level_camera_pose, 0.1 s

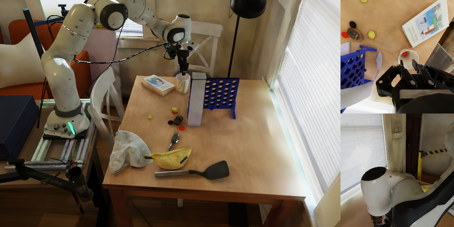R 73 854 1379, 1 100 0, -28 0 96, 37. Camera 1009, 0 65 76, 100 0 0
R518713595501600500472500596037

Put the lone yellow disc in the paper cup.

R507714584500600500471500596038
